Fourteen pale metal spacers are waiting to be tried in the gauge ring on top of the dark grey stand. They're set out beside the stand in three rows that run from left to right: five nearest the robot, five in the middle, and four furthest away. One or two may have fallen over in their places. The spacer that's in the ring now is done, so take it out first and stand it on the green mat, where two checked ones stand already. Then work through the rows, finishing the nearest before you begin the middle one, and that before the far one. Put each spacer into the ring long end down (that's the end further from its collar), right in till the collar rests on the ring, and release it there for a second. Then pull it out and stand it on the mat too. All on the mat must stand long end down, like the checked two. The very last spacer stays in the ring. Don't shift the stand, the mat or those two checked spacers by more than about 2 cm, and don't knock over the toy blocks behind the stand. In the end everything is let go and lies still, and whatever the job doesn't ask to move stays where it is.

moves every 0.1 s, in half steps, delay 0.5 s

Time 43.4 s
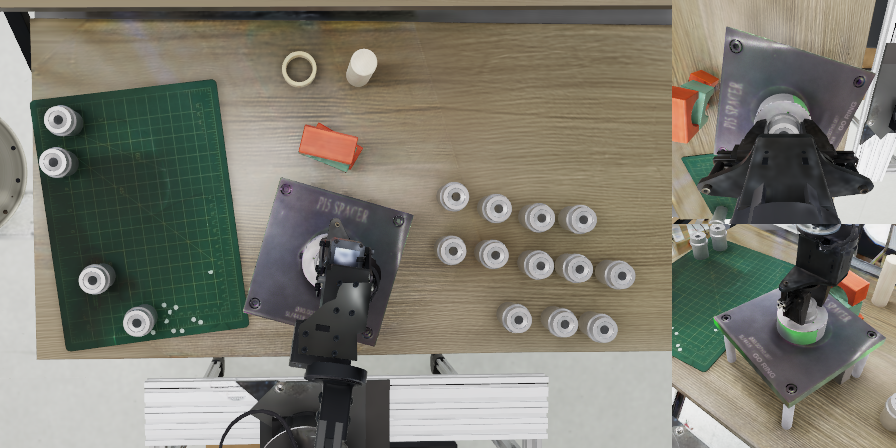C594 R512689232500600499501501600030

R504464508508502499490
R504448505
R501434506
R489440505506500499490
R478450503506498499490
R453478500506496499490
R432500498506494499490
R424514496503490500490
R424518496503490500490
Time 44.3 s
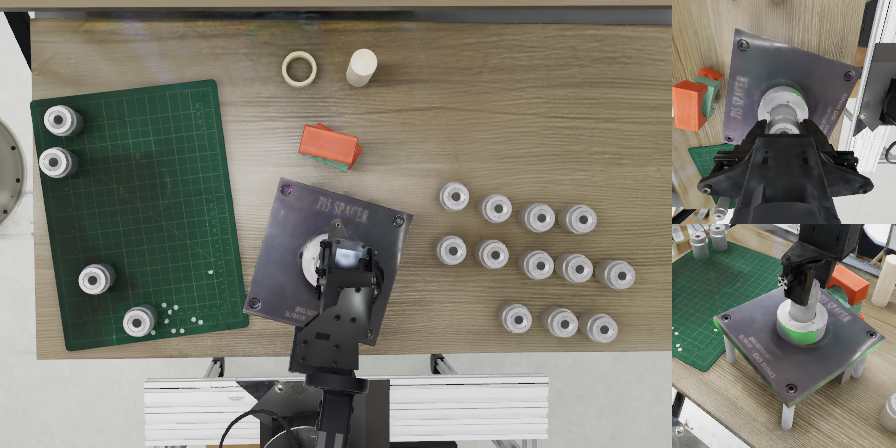C594 R511681232500600498501502600030

R425522495503490500490
R425524495503488500490
R425526495503488500490
R425526495501490498490
R424526492500490500490
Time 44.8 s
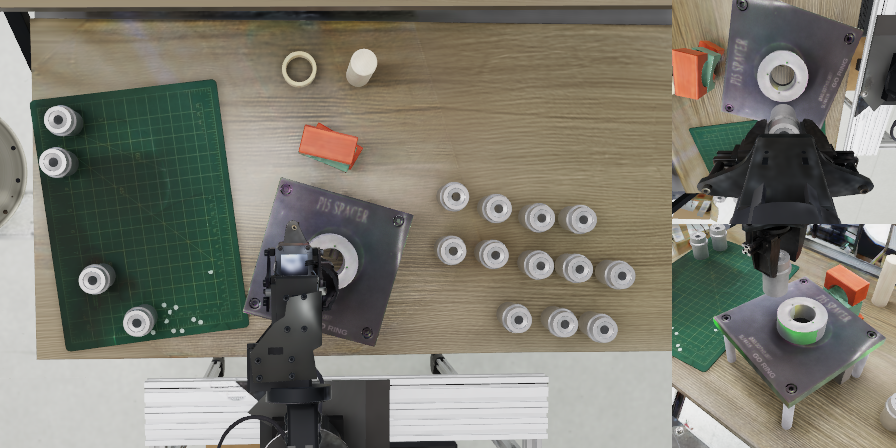C594 R500678231500600499501501600030

R423528493500488500490
R423528493500490500490
R423526493502490501490
R422522495503490502490
R421522497502492501490
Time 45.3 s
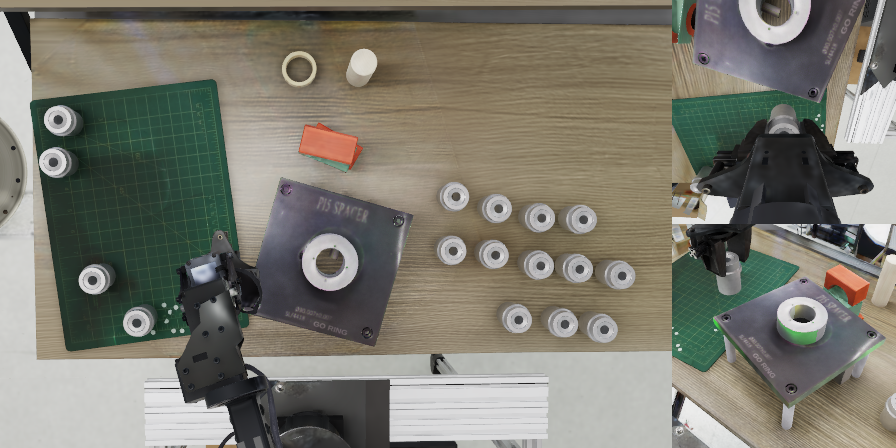C594 R483685229501600499496501600030

R426530496502492501490
R434536496503492502490
R458526497
R476526500
R486530502
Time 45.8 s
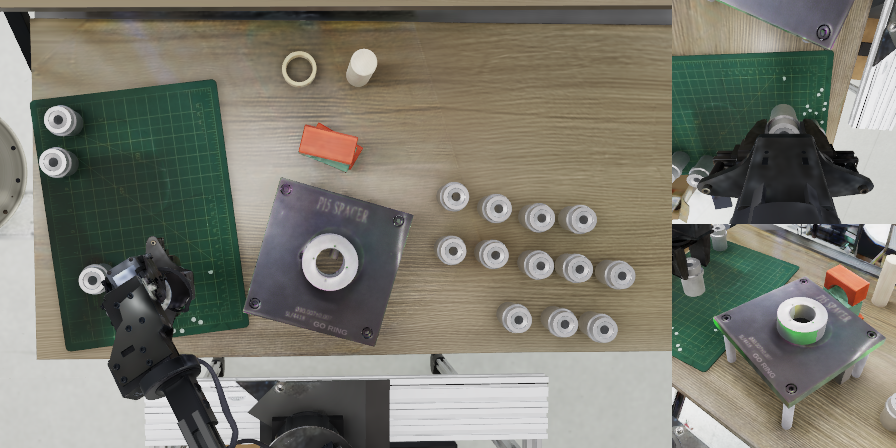C594 R467692227502600497491504599030

R492534501
R493530500
R493518500
R494514501
R494514501
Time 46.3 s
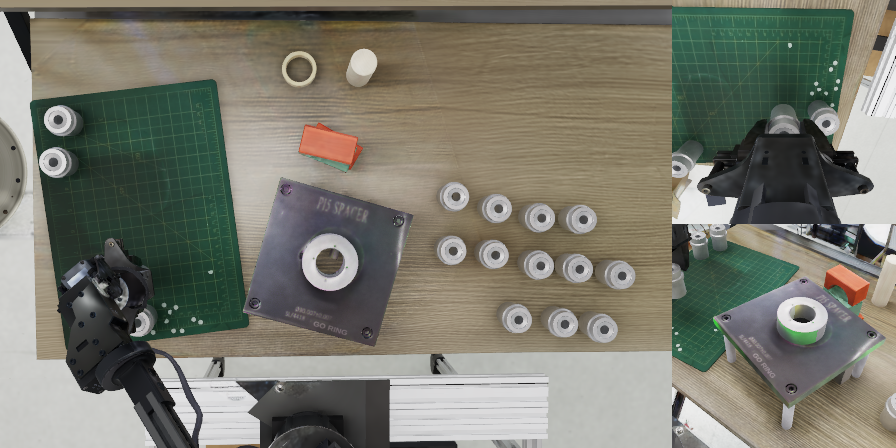C594 R457699227501600499487502599030

R496516499
R494516501
R494514501
R496514499
R496508499
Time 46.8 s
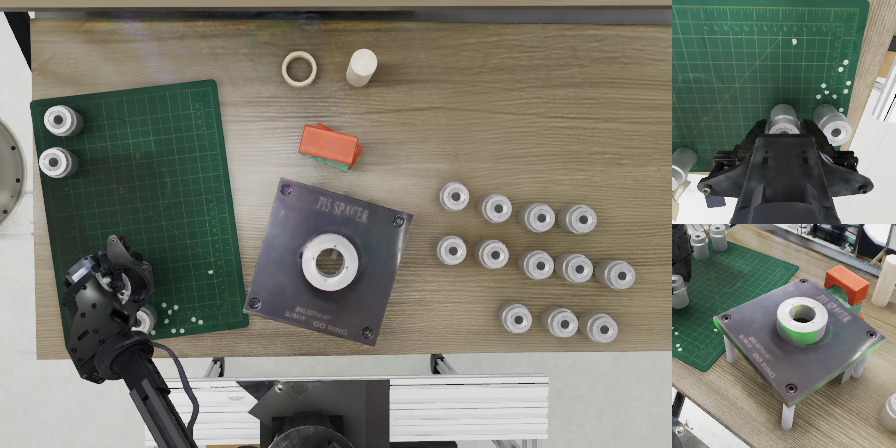C594 R456705227502600499487502599030

R494504501
R494502501
R494502501
R494502501
R494502501
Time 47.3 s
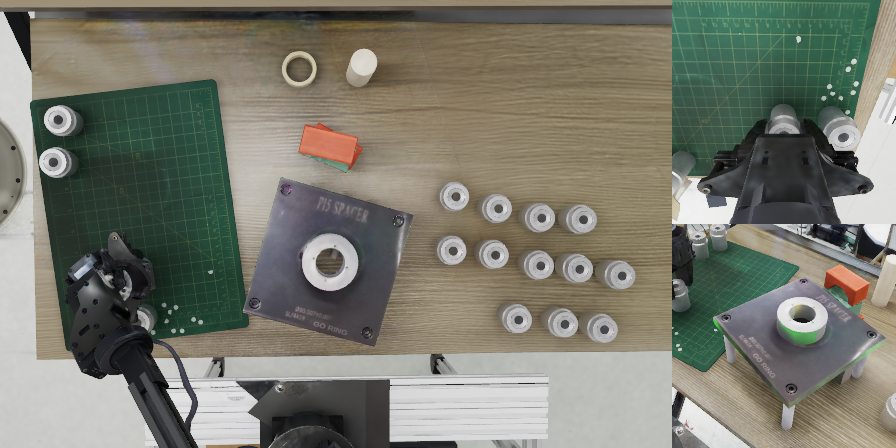C594 R456707228501600499487501599030

R496502502
R496500502
R497502500502500501514
R497502500502500501510
R497500500500500500508
R504500495
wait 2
R500472507502500501500
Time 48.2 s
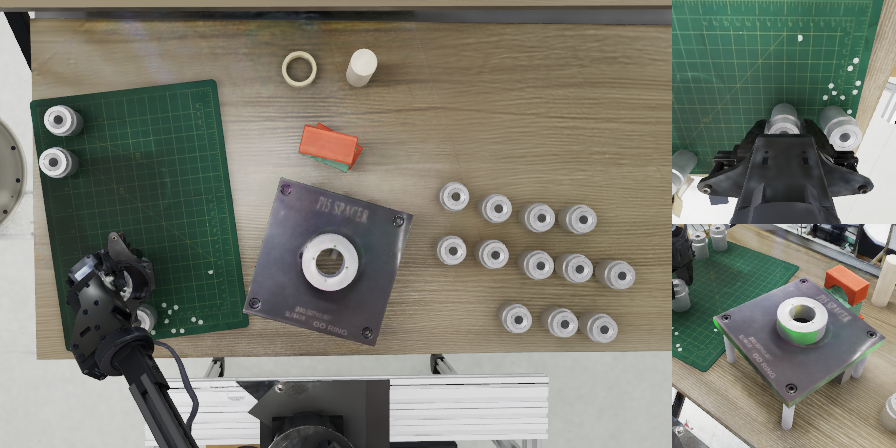C594 R455707228499600501487499599035

R497444515504500505500
R509436511505500504500
R521432508506500505500
R547452500504498501505
R568468498504496498505
R578474498504498495500
R581478495
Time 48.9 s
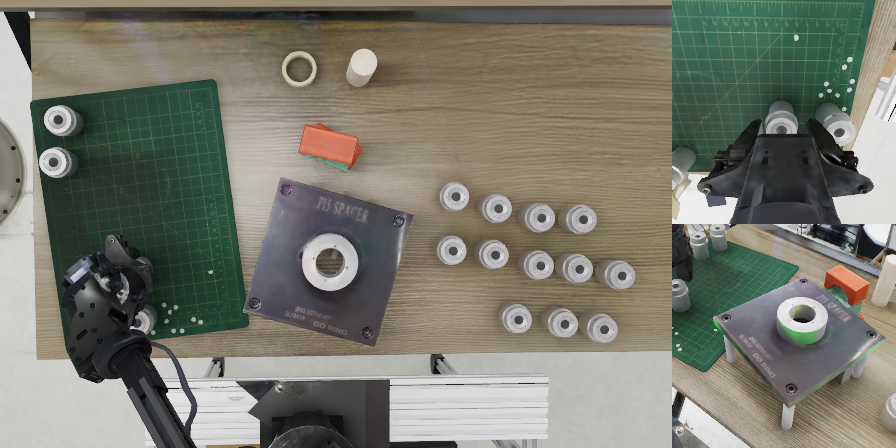C594 R455704227501600500486501599039

R580478496502500497500
R581480495504500495500
R582480493502500494500
R582480493502498494500
R582480493
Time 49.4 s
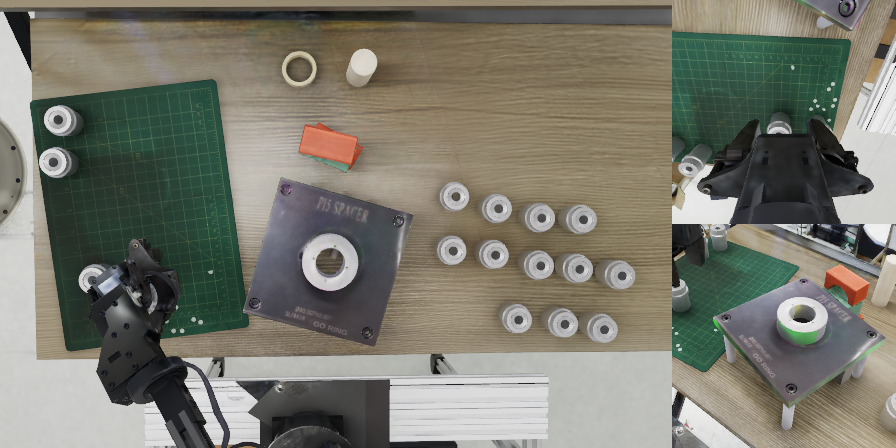C594 R466695227501600503483497599044

R583482491504502495500
R584482490502502494500
R581482490502500494500
R581484490502502494500
R584488487502502494500
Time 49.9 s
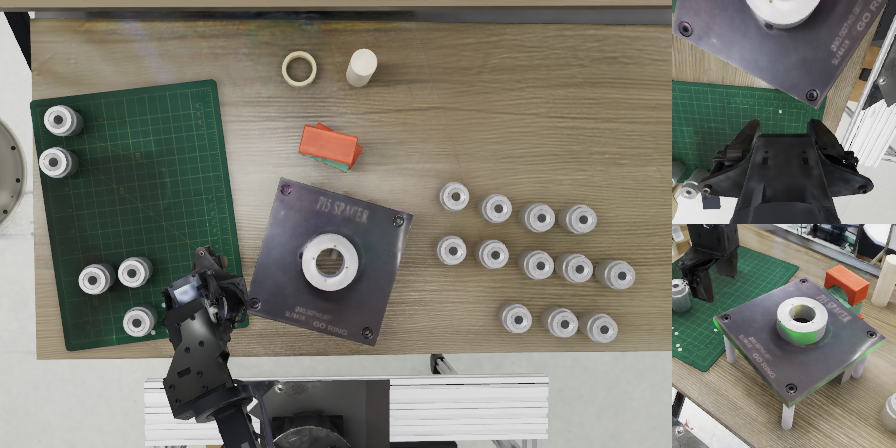C594 R484691226505600504479497598044

R584492487502502494500
R584494487502502494500
R584496487502502494500
R585496485500504493500
R584500487502504494500
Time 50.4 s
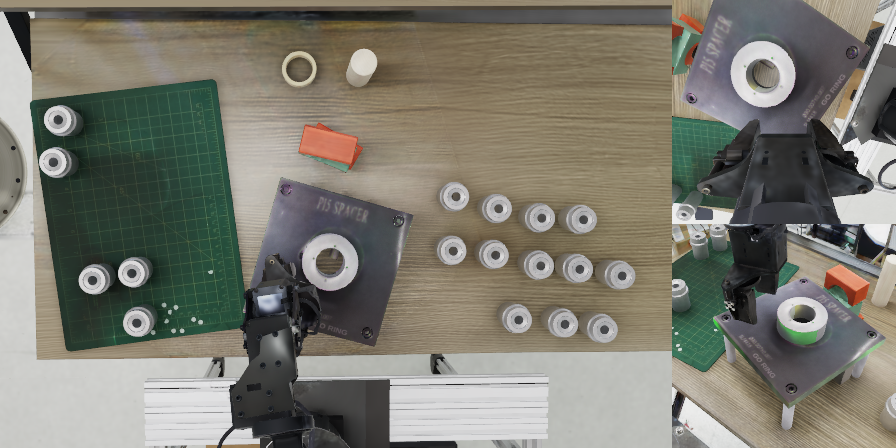C594 R502688224509599505476497597044

R582506486502504497500
R582510486501506498500
R582514486500508500500
R579516486500506500500
R578516485500506500500
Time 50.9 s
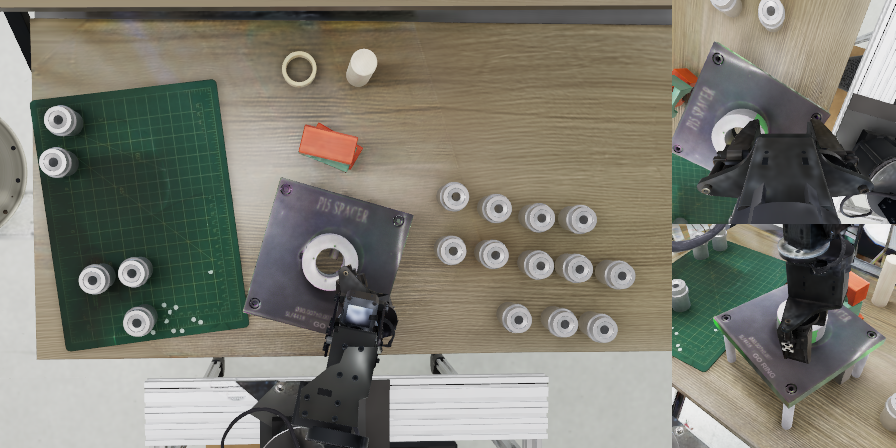C594 R521687221514599504473500596044

R579514486503506500500
R581514487
R582516486500506500500
R581516485
R574516487
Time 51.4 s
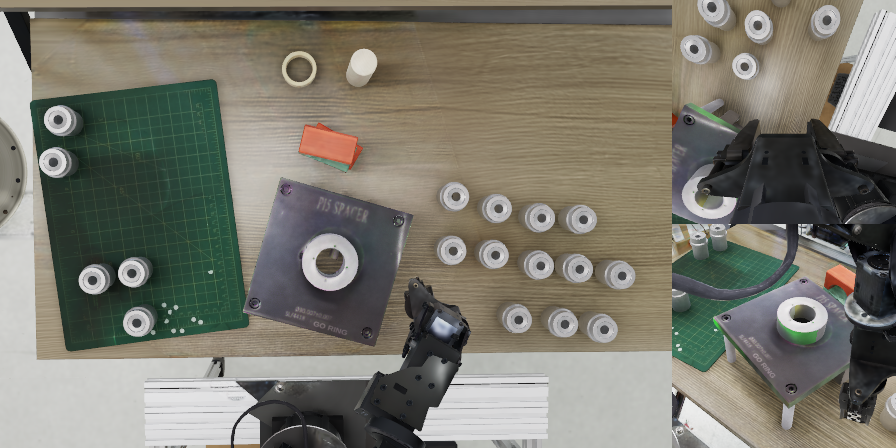C594 R538691217515599503472502596044

R564514487
R553510489
R539516491
R528520493
R519520494
